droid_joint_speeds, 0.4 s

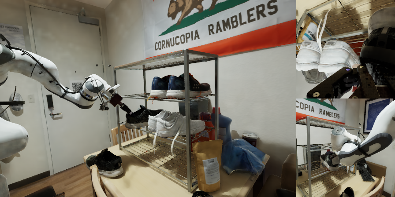R joints -80 -32 88 -126 -13 149 53, 627 52 314, 49 -51 -71, 55 81 -21, 10. Camera 110 -657 514, 67 73 -12, 73 -68 -6

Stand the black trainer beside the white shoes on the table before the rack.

[0.24, -0.02, -0.20, -0.12, -0.02, 0.11, -0.12, 1.00]
